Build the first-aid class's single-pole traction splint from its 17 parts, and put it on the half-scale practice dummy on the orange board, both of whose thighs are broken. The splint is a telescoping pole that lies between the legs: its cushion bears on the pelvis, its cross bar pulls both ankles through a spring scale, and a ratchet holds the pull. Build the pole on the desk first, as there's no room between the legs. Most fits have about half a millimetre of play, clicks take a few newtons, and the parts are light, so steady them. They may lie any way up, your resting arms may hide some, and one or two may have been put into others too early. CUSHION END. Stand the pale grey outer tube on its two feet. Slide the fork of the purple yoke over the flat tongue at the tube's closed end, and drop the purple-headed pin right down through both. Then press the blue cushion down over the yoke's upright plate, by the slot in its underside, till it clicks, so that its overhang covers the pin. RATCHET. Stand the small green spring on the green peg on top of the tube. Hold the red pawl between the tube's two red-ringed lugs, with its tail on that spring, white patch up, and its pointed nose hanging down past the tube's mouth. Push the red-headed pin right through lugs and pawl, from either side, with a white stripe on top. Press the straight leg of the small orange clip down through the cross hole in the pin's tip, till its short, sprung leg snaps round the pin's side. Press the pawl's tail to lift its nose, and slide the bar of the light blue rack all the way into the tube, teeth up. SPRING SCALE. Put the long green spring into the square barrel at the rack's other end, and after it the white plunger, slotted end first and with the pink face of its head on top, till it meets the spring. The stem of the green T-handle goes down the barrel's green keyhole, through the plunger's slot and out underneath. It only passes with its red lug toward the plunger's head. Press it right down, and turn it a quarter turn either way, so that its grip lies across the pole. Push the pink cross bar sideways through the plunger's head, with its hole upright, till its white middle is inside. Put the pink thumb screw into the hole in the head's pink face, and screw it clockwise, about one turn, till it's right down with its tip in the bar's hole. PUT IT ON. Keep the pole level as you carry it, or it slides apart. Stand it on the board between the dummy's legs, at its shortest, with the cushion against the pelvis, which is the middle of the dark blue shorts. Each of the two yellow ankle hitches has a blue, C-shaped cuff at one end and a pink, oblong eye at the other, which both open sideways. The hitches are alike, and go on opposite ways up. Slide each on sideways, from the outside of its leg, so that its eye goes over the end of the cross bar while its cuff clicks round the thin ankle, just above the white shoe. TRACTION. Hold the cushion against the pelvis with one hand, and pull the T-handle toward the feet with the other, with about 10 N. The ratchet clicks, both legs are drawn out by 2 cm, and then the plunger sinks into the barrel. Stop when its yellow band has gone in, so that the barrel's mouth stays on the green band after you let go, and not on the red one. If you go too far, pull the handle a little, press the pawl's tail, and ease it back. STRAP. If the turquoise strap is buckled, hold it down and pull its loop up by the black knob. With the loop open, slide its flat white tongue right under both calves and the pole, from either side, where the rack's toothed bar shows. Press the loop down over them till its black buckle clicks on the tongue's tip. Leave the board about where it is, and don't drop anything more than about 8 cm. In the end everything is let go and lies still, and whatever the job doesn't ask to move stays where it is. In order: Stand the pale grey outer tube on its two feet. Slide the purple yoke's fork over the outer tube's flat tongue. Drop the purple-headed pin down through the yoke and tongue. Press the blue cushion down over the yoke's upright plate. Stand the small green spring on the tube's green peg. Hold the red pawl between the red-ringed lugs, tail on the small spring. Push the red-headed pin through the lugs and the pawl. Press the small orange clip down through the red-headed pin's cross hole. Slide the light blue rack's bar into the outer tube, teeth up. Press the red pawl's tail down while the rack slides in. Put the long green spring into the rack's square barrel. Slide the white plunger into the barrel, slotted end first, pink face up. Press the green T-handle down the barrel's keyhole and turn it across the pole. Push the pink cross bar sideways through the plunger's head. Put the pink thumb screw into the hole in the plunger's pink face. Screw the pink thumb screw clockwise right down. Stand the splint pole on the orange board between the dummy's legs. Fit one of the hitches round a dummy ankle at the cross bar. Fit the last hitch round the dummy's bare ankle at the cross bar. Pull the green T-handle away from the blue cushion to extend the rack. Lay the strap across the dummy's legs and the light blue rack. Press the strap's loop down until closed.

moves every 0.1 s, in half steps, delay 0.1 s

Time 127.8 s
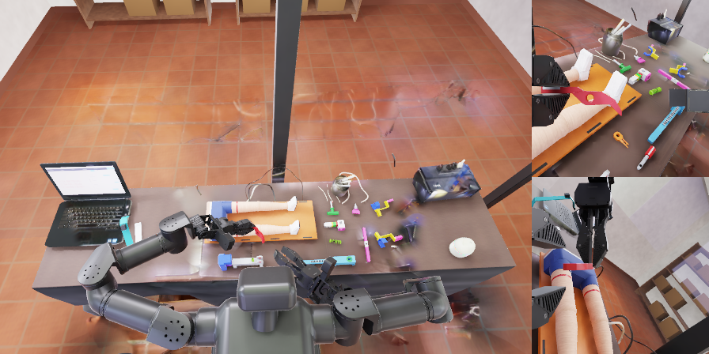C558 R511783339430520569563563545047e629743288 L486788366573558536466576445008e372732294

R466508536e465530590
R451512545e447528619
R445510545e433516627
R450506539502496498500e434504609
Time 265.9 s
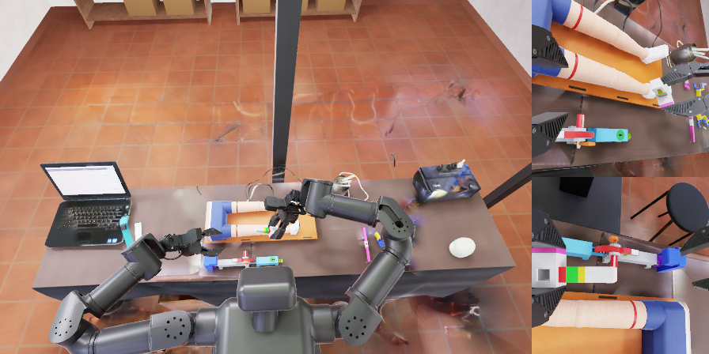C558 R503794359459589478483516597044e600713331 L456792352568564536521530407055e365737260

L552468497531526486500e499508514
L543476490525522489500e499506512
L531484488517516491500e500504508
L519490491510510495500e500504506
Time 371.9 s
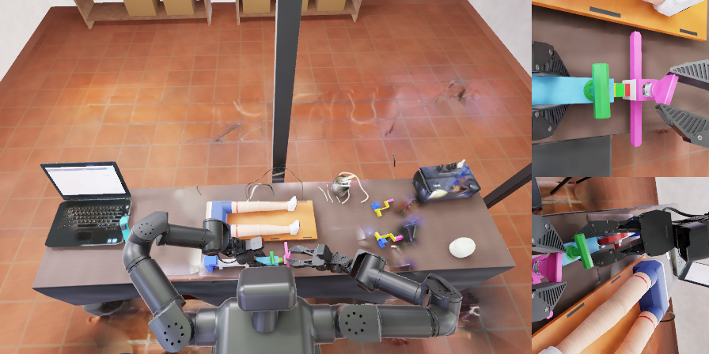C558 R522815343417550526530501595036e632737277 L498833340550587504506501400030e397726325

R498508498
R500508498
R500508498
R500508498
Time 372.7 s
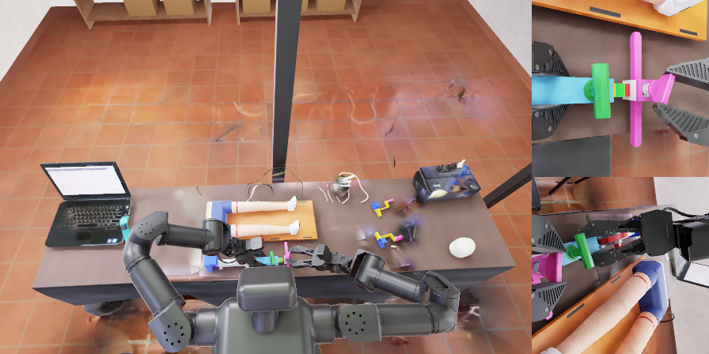C558 R522815343417549525530502595036e632737279 L498833340550587504506501400030e397726325

hold
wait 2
R500500496
R500498496500500502490
R500496496
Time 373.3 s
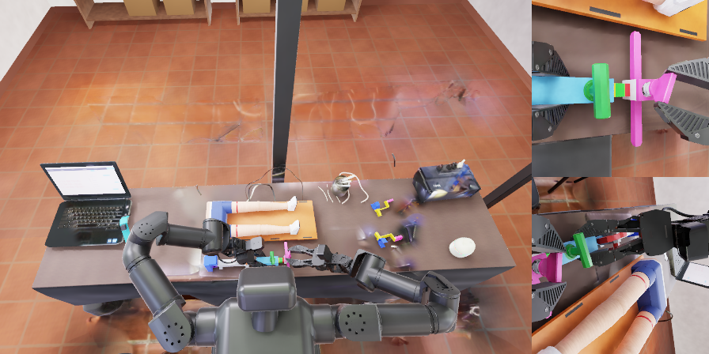C558 R522815343417549525530501595036e632737279 L498833340550587504506501400030e397726325

R500496498498498502490
hold
hold
hold
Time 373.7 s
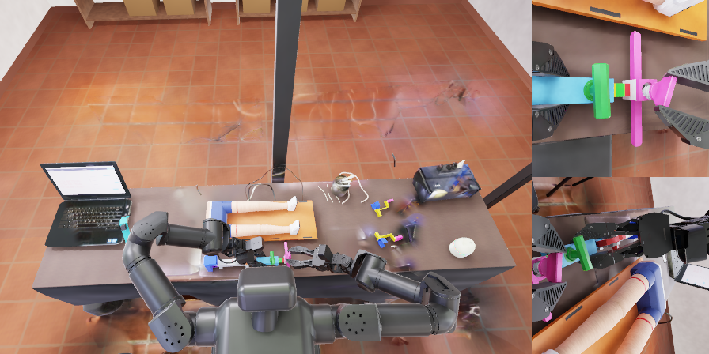C558 R522815342416548524529503596036e632737278 L498833340550587504506501400030e397726325

hold
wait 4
R500502500
R500504500
R500506498
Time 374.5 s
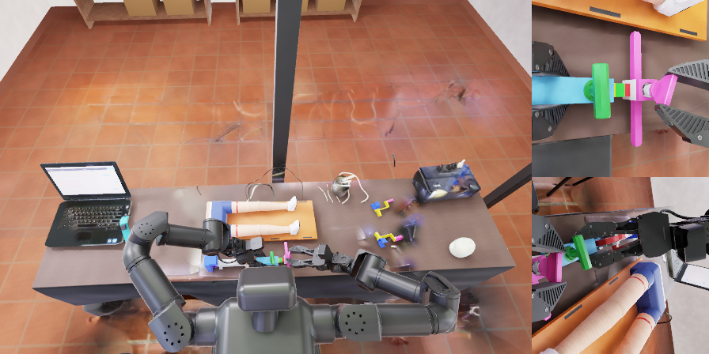C558 R522815343416548524529502596036e632737279 L498833340550587504506501400030e397726325

R500508498
R500508498500500500490
R500508498
R500508496
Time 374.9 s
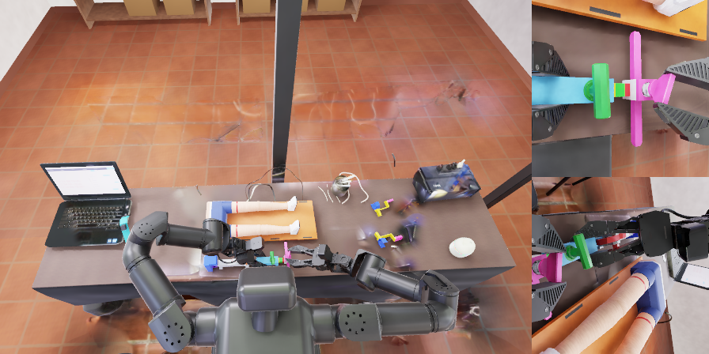C558 R522816343416548525529502596036e632737280 L498833340550587504506501400030e397726325

R500508496502500500490
R500508498
R500508498
R500506498
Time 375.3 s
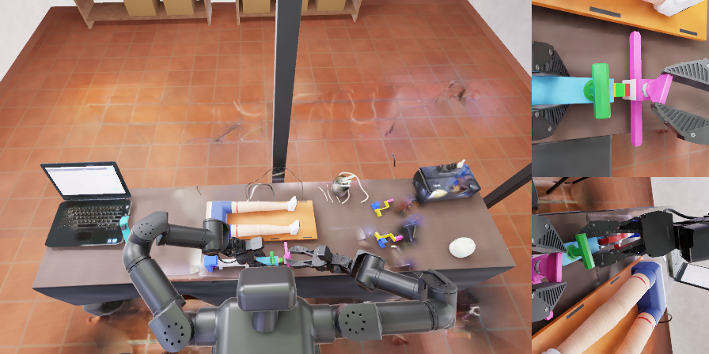C558 R522817343416548525529501596036e632737282 L498833340550587504506501400030e397726325

R500506498
R500508498
R500500500
R500500500
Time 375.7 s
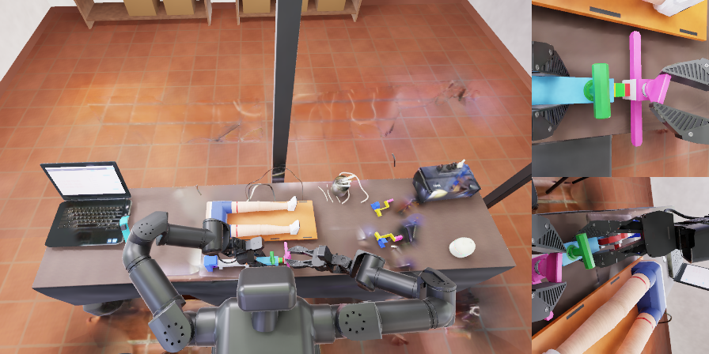C558 R522817343416548525529501596036e632737282 L498833340550587504506501400030e397726325

hold
hold
hold
R500500500500500500514
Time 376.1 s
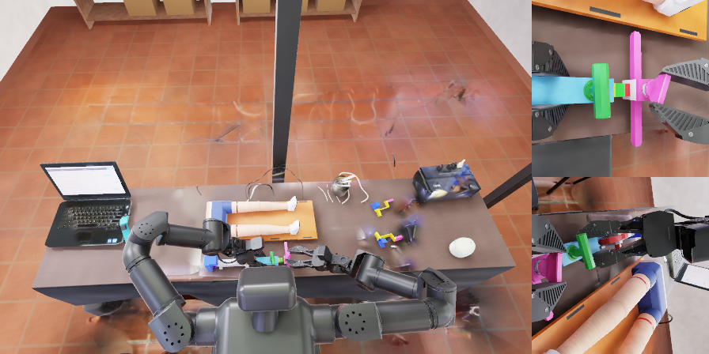C558 R522817343416548525529501596036e632737282 L498833340550587504506501400030e397726325

R500500500500500500509
R500500500500500500507
hold
hold
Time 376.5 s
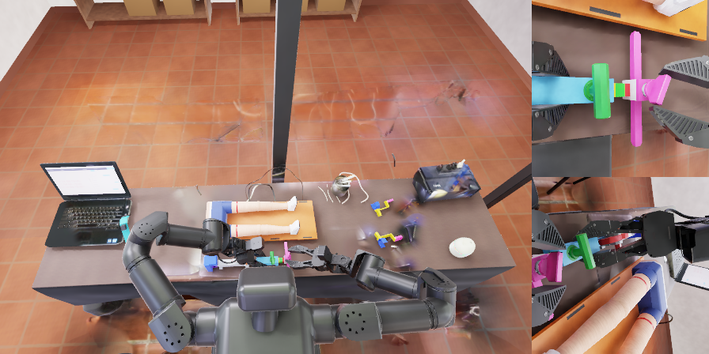C558 R522817343416548525529501596043e632737280 L498833340550587504506501400030e397726325

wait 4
R510492497
R520482495
R534466494
R544456492
R534438498504502502512
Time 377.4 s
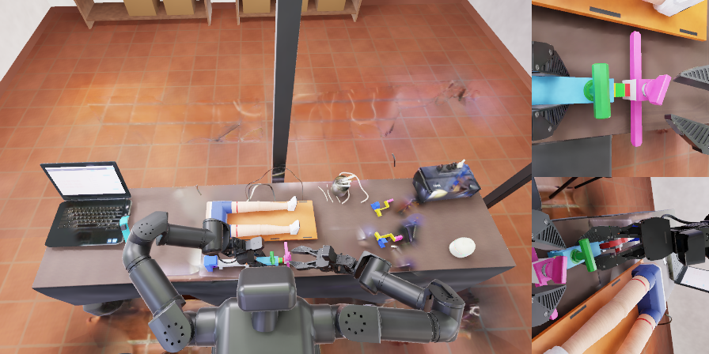C558 R528812340416548523528502596043e632738269 L498833340550587504506501400030e397726325

R520424501502502500512
R506448502502502500509
R502480502
hold
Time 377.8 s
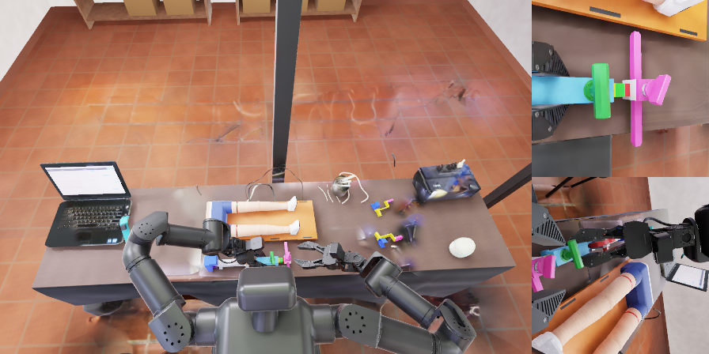C558 R530803341416548525529501596054e631739257 L498833340550587504506501400030e397726325

hold
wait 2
R501480486
R502458472
R501468480
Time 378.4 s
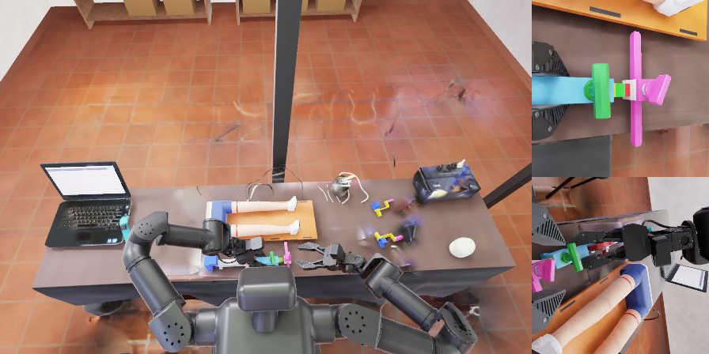C558 R530799338416548525529501596054e631739254 L498833340550587504506501400030e397726325

R500488494
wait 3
R500502502e502500504
R500504506506496496500e501502510
R497506512512494493500e505502518
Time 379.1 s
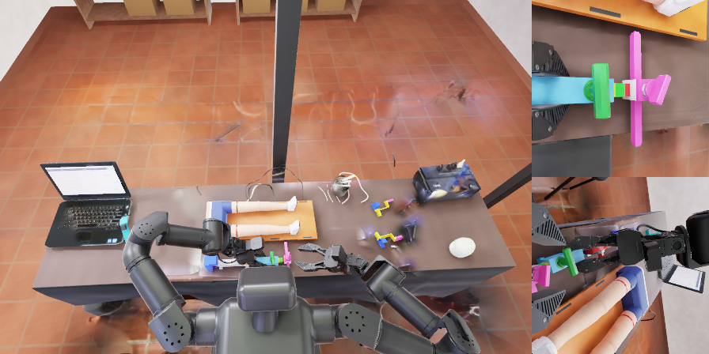C558 R530798337416548525528499596054e630739251 L498833340550587504506501400030e397726325

R493506520521490489500e507502526
R491506526527486483500e506504534
R488506529533484482500e508504540
R482502533537480480500e507502546
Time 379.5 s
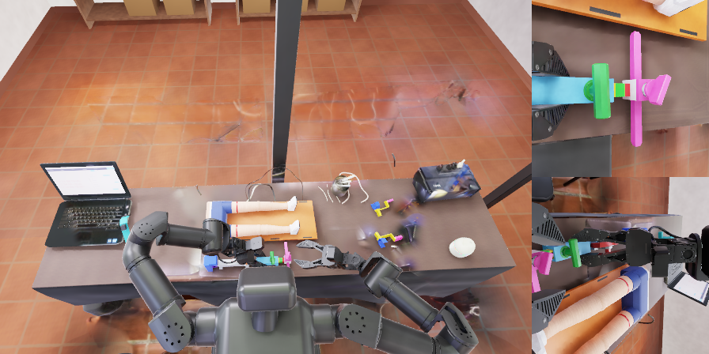C558 R529799342419552527519478596054e631739257 L498833340550587504506501400030e397726325

R478502533541478478500e507500554
R474494537547474479500e507496558
R470494532549470479500e505494562
R466492532553468477500e502490566
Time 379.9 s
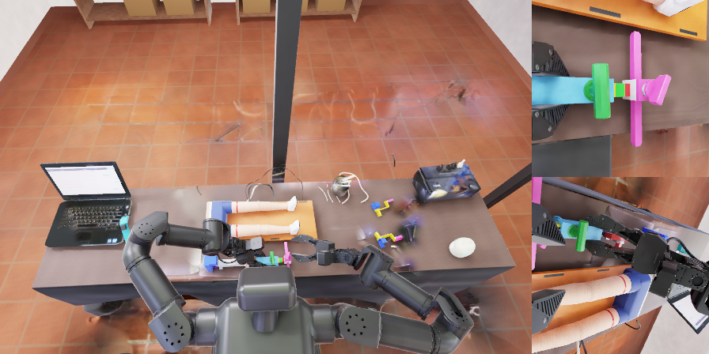C558 R524799349423555531496447585054e632738268 L498833340550587504506501400030e397726325

R463490526555464477500e500486568
R459490518555460477500e496482568
R461492512555458477500e494478568
R462496506555456477500e490476566
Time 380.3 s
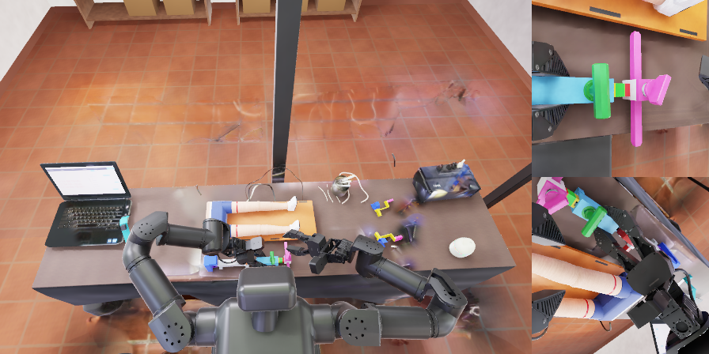C558 R517797352423555533465422551054e632735281 L498833340550587504506501400030e397726325

R464502498553454477500e488474565
R466508490551452477500e485470563
R474510491549452475500e483462561
R484514493545452474500e481460555
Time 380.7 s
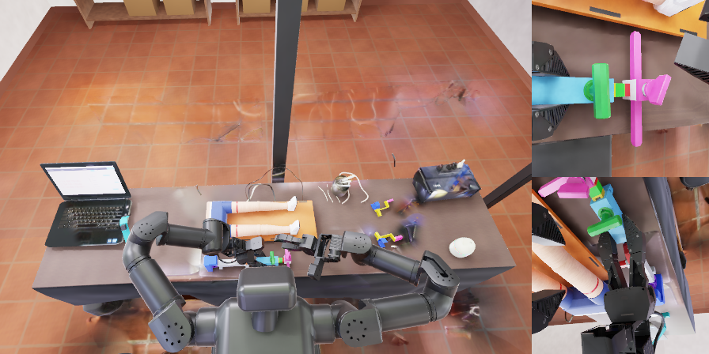C558 R510799351423557528442419504054e629730293 L498833340550587504506501400030e397726325

R492520492541454474500e481462549
R500524492539456476500e480464543
R506526492535458476500e480464537
R514528497529464476500e480466533
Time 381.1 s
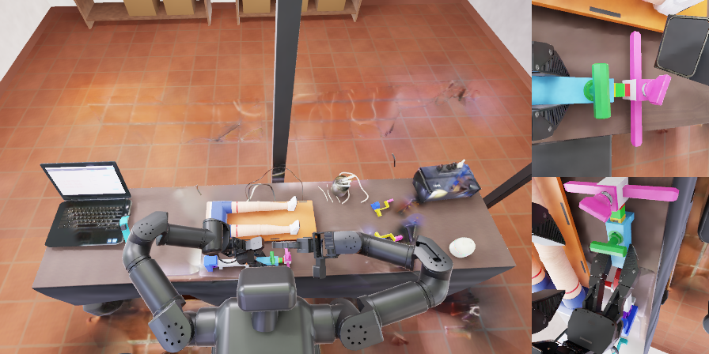C558 R510804349425563520434435462054e626722302 L498833340550587504506501400030e397726325

R516524501525468479500e482468529
R516522503521472481500e485472523
R516518503517478485500e487478517
R514512503513484489500e491482512
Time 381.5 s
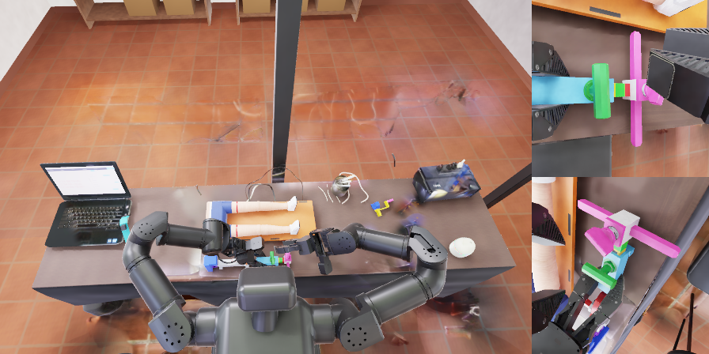C558 R513808349430570516437451440054e623717307 L498833340550587504506501400030e397726325

R510508503506492492500e494488506
R504504502e498494504
R504502500
hold
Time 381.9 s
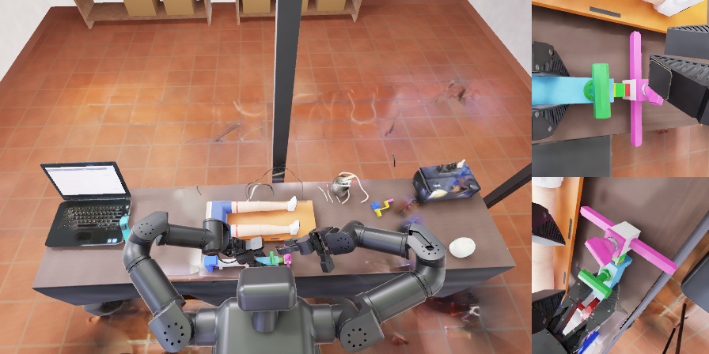C558 R514809349432571516437454437054e622716308 L498833340550587504506501400030e397726325

hold
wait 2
R500500500502496500500e498498502
R494498500506492500500e496496506
R488494499512484499500e491490512
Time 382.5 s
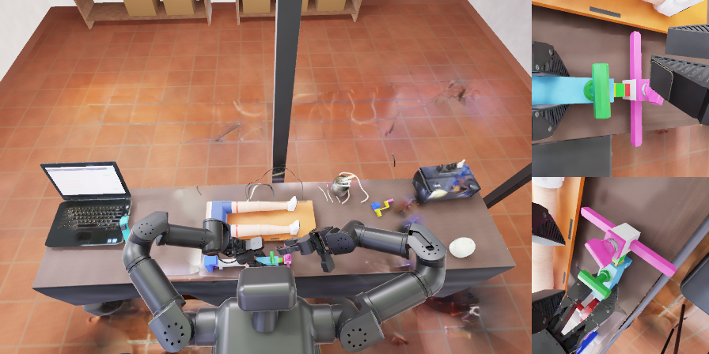C558 R514809350432571516439456434054e621715308 L498833340550587504506501400030e397726325

R482488495518474497500e487484517
R476484491522466497500e481478521
R473484484524458497500e477474525
R473486478526452495500e473470527
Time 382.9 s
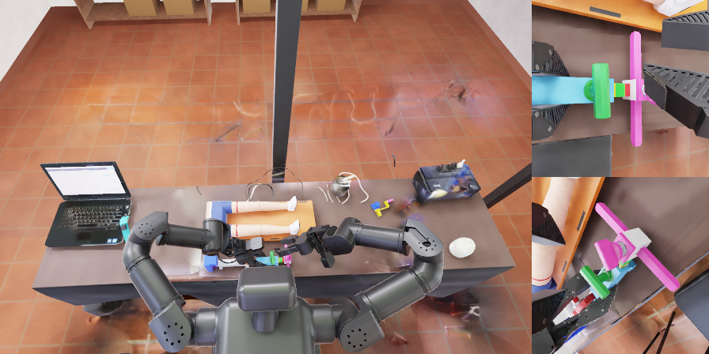C558 R511807348430571510455468416054e618711312 L498833340550587504506501400030e397726325

R473486475529446492500e468468528
R478490469529440490500e464464530
R484494465529434488500e460462530
R492500464529432484500e458462528
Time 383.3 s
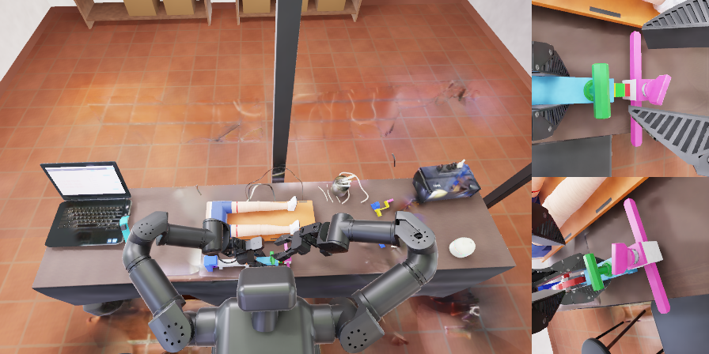C558 R507806342434575496493489401054e611705317 L498833340550587504506501400030e397726325

R500502464529432482500e455462526
R510506464527430477500e453460523
R522510473527430473500e451462521
R527510481525432473500e451464519
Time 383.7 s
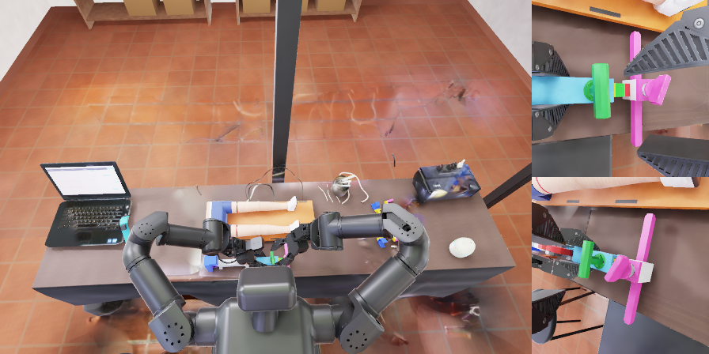C558 R510808337453587484542506409054e602697322 L498833340550587504506501400030e397726325

R533508490526436471500e451464515
R536506500526440469500e451466513
R536504508524446471500e453470511
R531500516522452473500e457474510
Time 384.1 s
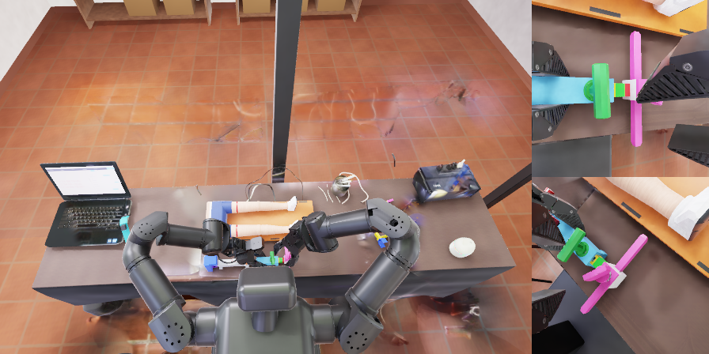C558 R518809338479597486577507437054e593691325 L498833340550587504506501400030e397726325

R529496518520456473500e462478508
R523494519517462477500e466482506
R517494517515470483500e472484502
R513494513511480487500e480488501
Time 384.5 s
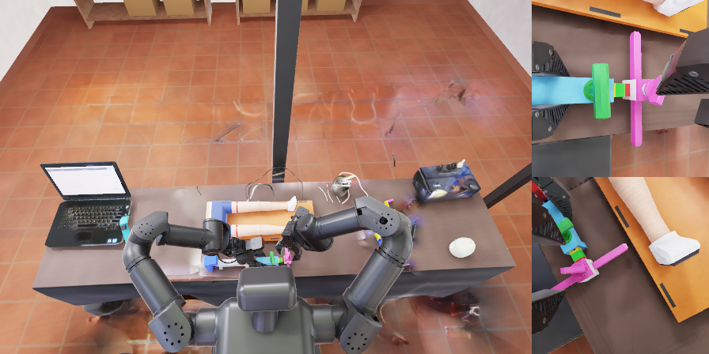C558 R523808342498600496591500460054e587687326 L498833340550587504506501400030e397726325

R508496506507488490500e486494501
R502498502502494496500e494498502
hold
hold
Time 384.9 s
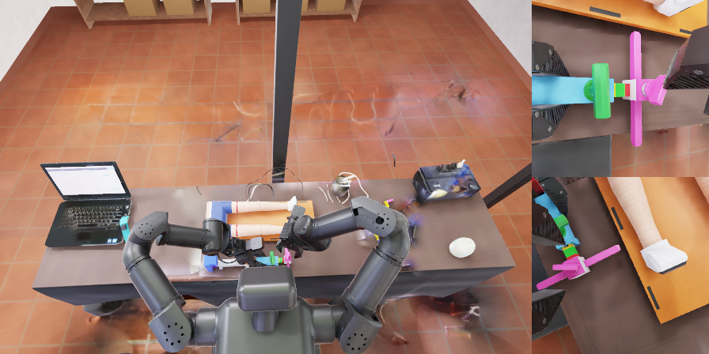C558 R524808343501600498593498464054e585686326 L498833340550587504506501400030e397726325

hold
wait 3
R500512500e494502506
R500530500e483508513
R502536498e481512517
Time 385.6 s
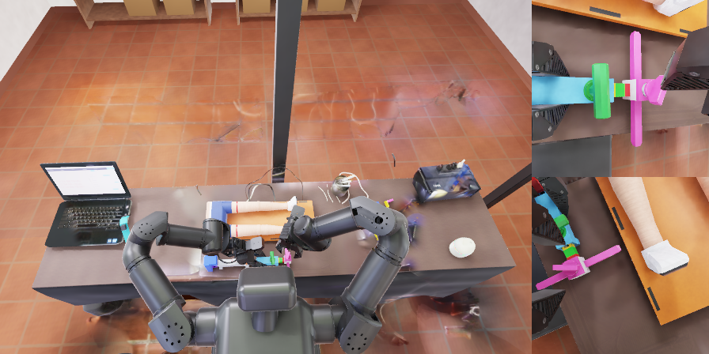C558 R524810343501600499594498465054e584686327 L498833340550587504506501400030e397726325

R504522498e489508509
R502508500
hold
hold
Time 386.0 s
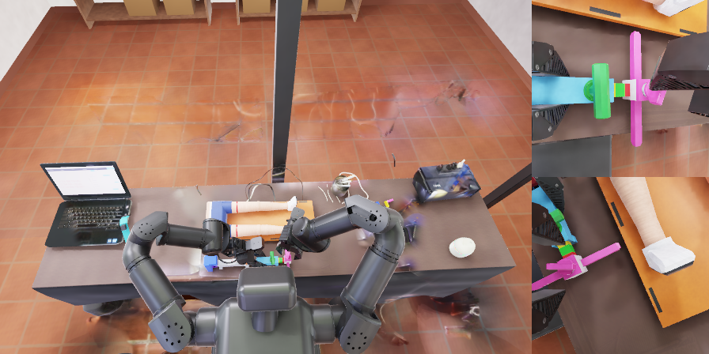C558 R524813343502600498594498465054e582688329 L498833340550587504506501400030e397726325

hold
R500506500502500500466
R500510498502500500466
R500512494500500500473
R500510496498500500490
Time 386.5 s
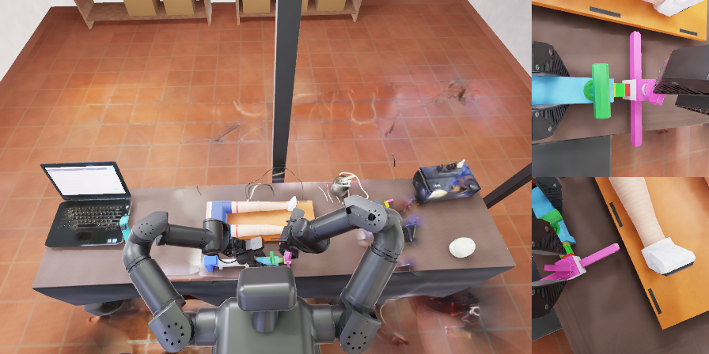C558 R524814343501600499593498464023e581688329 L498833340550587504506501400030e397726325

R500508496
R500508498
R500508500
R502508500
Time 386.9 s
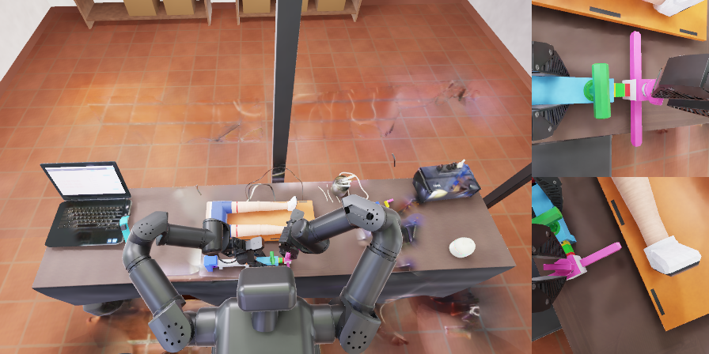C558 R524816343502600498594498465021e581689330 L498833340550587504506501400030e397726325

R502508500
R500506500
R500506500
R500506500
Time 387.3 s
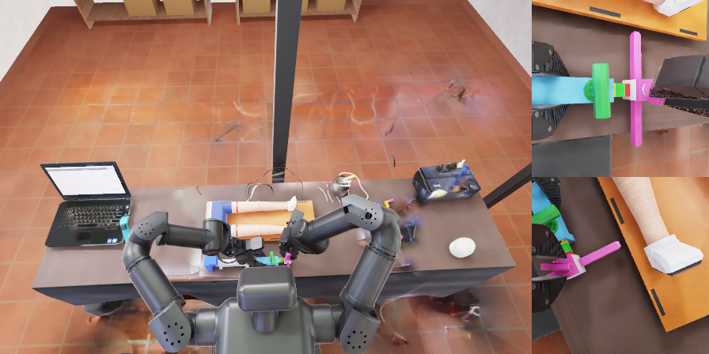C558 R524817343502600498594498465021e580690331 L498833340550587504506501400030e397726325

R500506500
R500504500
R500504500
R500506500
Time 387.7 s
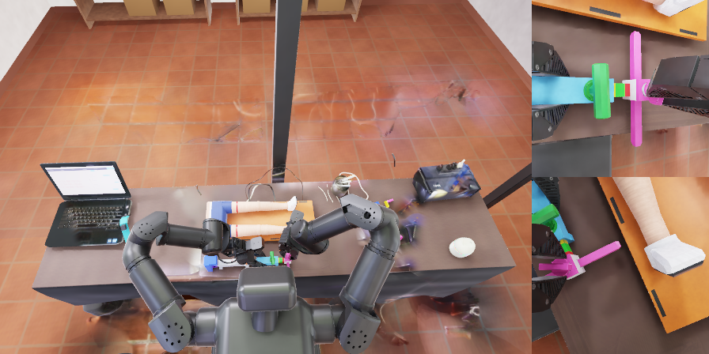C558 R524818343502600498594498465021e580690331 L498833340550587504506501400030e397726325

R500506500
R502506500
hold
R500504500
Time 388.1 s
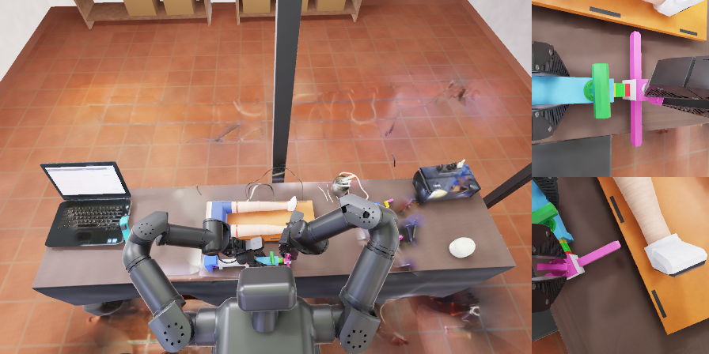C558 R524819343502600498594498465021e580691332 L498833340550587504506501400030e397726325

hold
R500502500502500500486
R500500500502500500486
R500500498500500500490
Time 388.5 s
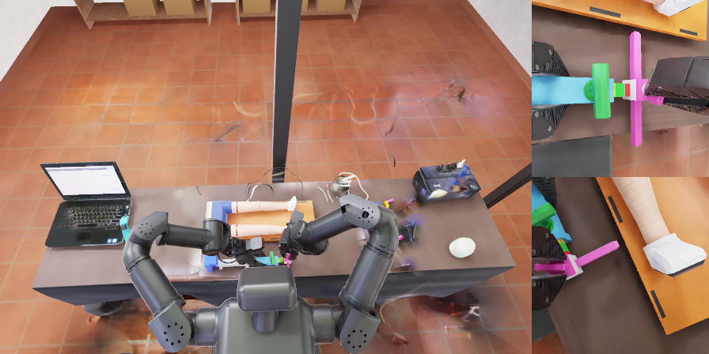C558 R524819343502600499593498464010e579691332 L498833340550587504506501400030e397726325

hold
hold
hold
hold
R500500500500500500492
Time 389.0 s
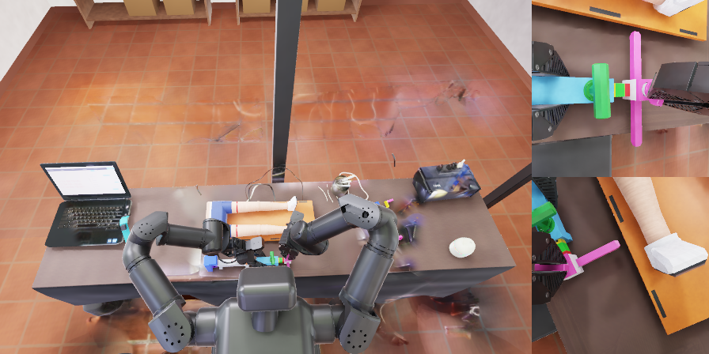C558 R524819343502600499593498464008e579691332 L498833340550587504506501400030e397726325

R500500500500500500492
R500500500500500500492
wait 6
R500500500500524500493
R500500500500550500493
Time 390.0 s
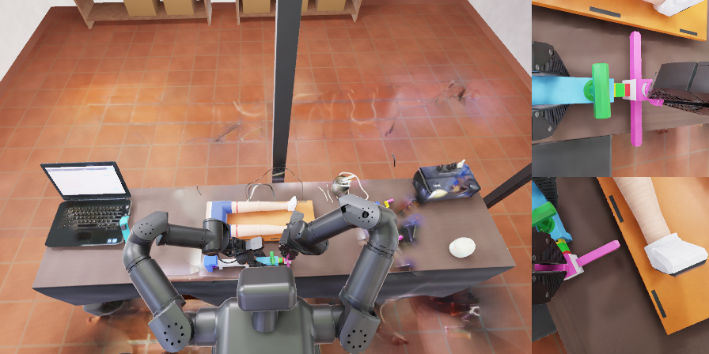C558 R524819343502600499591498458008e579692332 L498833340550587504506501400030e397726325

R498502500500558500493
R498502498500558500493
R498502498500558500493
R498502500498558500493
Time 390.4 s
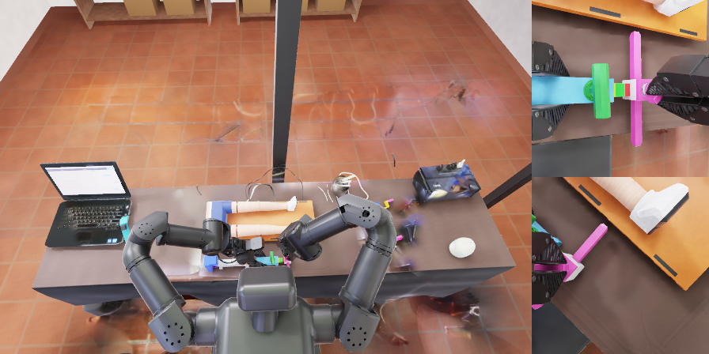C558 R524819343501600499565498424008e579697335 L498833340550587504506501400030e397726325

R498502500498558500493
R498502500500560500493
R498502500500560500493
R498502500500558502493
